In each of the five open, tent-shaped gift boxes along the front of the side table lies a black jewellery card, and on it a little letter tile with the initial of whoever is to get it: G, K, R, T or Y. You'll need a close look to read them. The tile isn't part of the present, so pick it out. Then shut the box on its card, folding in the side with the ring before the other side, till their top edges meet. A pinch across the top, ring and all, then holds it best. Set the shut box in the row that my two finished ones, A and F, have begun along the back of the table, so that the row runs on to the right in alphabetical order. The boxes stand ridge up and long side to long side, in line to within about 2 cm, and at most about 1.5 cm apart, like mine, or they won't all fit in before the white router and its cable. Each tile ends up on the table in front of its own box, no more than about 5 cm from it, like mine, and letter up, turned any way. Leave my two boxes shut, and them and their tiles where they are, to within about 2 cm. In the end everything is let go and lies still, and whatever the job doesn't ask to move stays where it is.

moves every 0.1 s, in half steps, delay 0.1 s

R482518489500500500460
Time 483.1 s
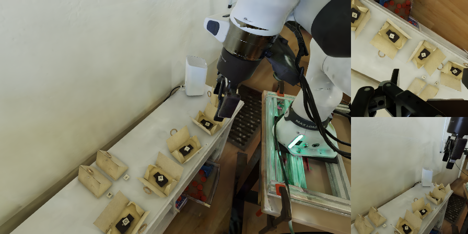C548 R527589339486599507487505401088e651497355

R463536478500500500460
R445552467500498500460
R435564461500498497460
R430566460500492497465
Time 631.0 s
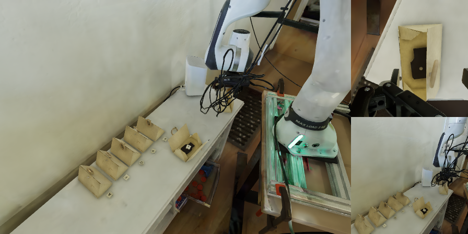C548 R568676444501600500402501518088e576509405

R496496498
hold
hold
hold
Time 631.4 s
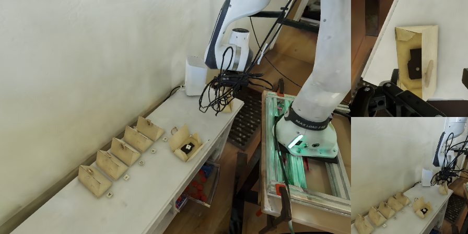C548 R567675444500600500402500518088e576509404

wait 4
R506498498500494500460
R510494497500488500460
R510494500500490500460
R508494501500492500460
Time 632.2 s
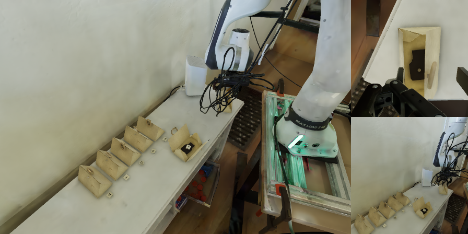C548 R567675443500600499401500516071e576509404

R506494505501494502460
R504496505501494502460
R502496503501496502460
R502496503501496502461
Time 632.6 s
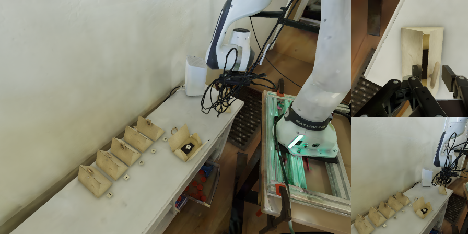C548 R568675443501600499401501515035e577508404

R501498502501498502470
R500498503501498502475
R498498501501500502475
R498500501502500499475
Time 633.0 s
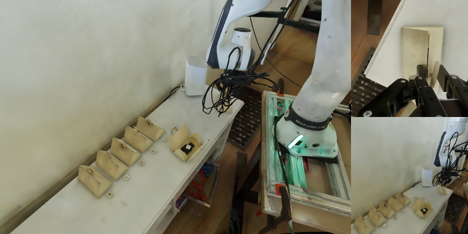C548 R568674444500600499401500513024e578508404

hold
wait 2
R484472489
R472444479
R449436463500496500490
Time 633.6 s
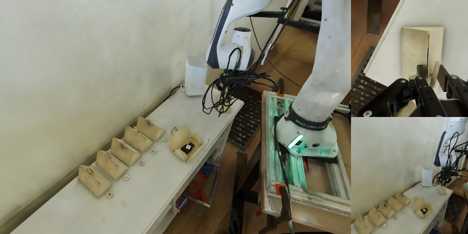C548 R568673444501600500401500512024e577507403

R432438446497490502490
R425452437497482502490
R427464437496474501490
R428476444496470498490
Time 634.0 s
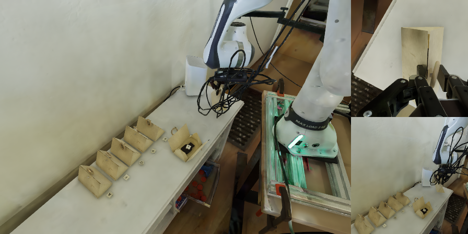C548 R557665438500600502400499505024e577502391

R427482450496468498490
R424488459496468498490
R419492466496468498490
R414496475496468498490
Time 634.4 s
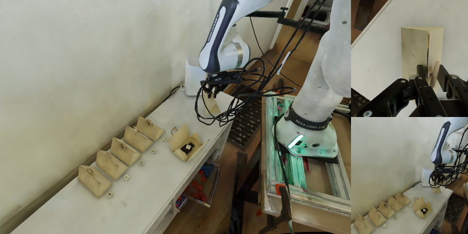C548 R545663429499600501401499487024e576500385

R410498480498468497490
R408502484498466497490
R408506487498466494490
R409512489500466493490
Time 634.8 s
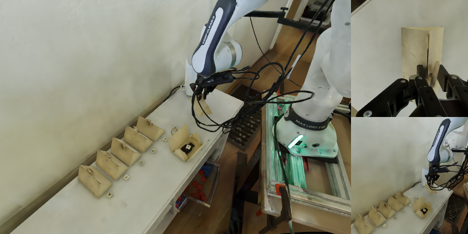C548 R532660424497600500405498469024e574500381

R408516492500466493490
R408518492500466493490
R408520492500464493490
R406520491500462493490
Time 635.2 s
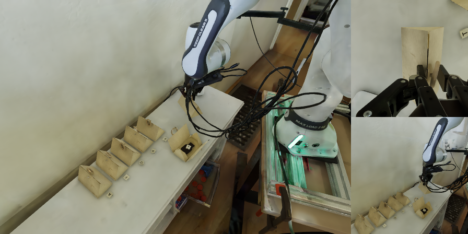C548 R518660421497600500412498453024e570502379

R404520490500462493490
R404522490500462493490
R404522490500462493490
R404524490501460494490
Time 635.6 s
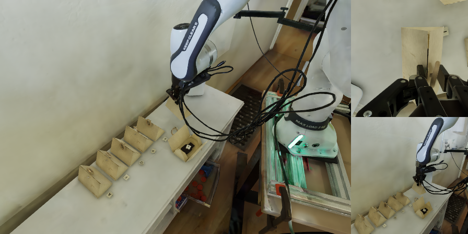C548 R504660417497600500421498438024e565505378

R406526491502460493490
R433526498501472492490
R442538499501478492490
R451546502500482493490
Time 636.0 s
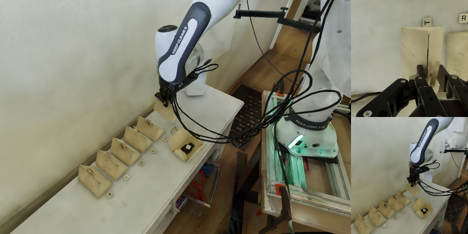C548 R492660414497600500433498426024e560509377

R454550502500482493490
R466544505500486493490
R476546508500492493490
R486546511500494493490
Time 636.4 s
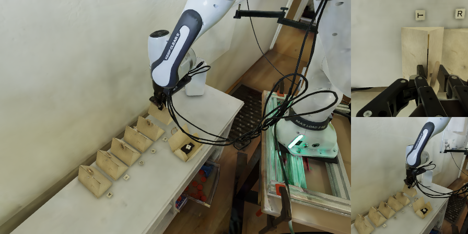C548 R486664413497600500438498422024e556513377

R490546510501496494490
R493544510501496494490
R493542510
R490540510
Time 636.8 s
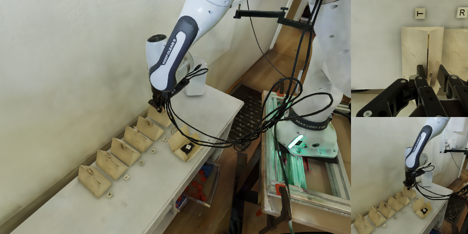C548 R485668413499600500438499421024e554516377

R488540511
R488540511
R490534513
R492528513
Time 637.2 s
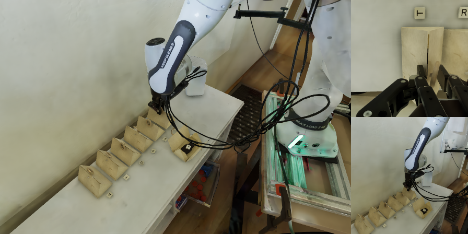C548 R484670412499600500439499421024e552518378

R492524513
R494520512
R494520512
R496520511
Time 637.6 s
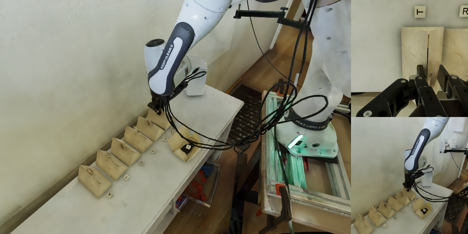C548 R483671412499600500439500421024e551519378

R496518511
R499514508
R499508506
hold
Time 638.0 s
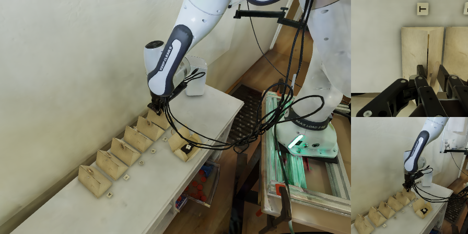C548 R483674414500600500439500421024e550521379

hold
R500496497
R500496497
R503496498
R503496498
R503496498
R503496498
R503496498
R503496498
R503496498500502500530
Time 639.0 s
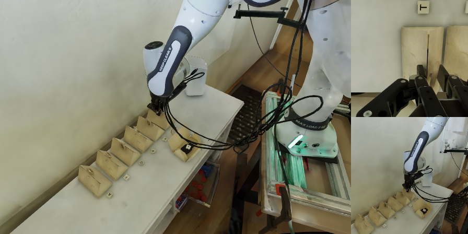C548 R483674414500600500440500420024e550521379

R503494498500502500529
R503466498500502500530
R503436498500500500522
R517428482499494498513
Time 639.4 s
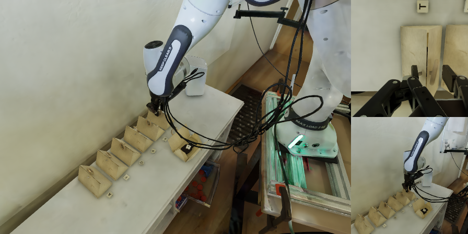C548 R482673414499600500439500421045e550520379

R533428465500486497505
R545448451499470496500
R552468443499458496500
R552484443499448496500
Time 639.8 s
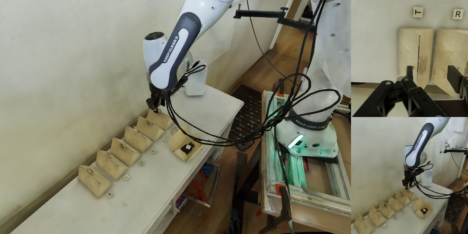C548 R484664410499600500446500416053e556514377

R550492447500444497500
R544494449500442500500
R543496450501442502500
R540494450500440503500
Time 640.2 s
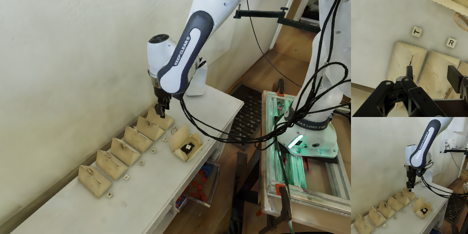C548 R490663402501600500470500405053e560509375

R538494451500440503500
R539494453498440501500
R538492454498442501500
R537492457498442501500
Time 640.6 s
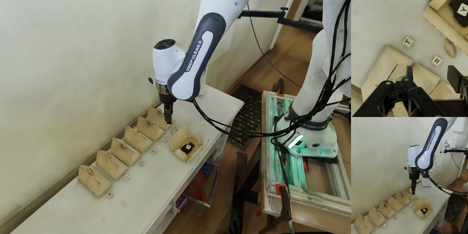C548 R496663393501600500499500400053e562507374

R536492458500442503500
R536492458500440503500
R537494457500440503500
R537494457500442503500
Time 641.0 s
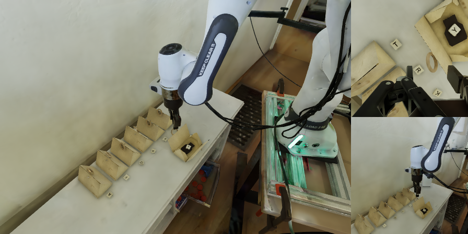C548 R501662386501600500527500404053e565504373

R536494458500442503500
R536492458498442501500
R534492459498442501500
R531492461500444503500
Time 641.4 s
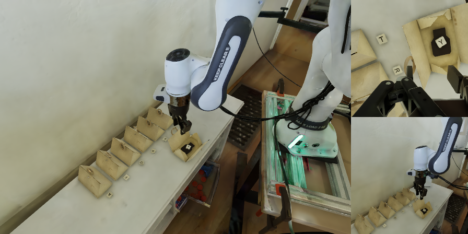C548 R506662378501600500553500415053e568502372

R527492467500450503500
R522494473500458503500
R514494485500472503500
R509494488500476503500
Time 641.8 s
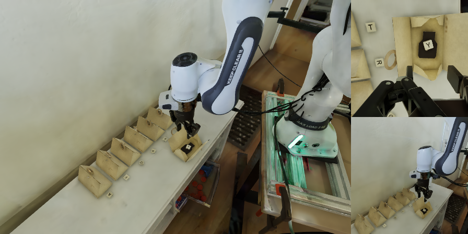C548 R510662372501600501572499430053e570501371

R507494490500478503500
R506494488498478501500
R508494487498478501500
R508494487498478501500
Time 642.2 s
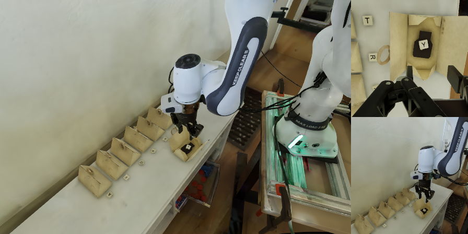C548 R512662370501600501578499438053e571500370

R507496490500480503500
R505496496500486503500
R500496500500490503500
R497496502500494503500
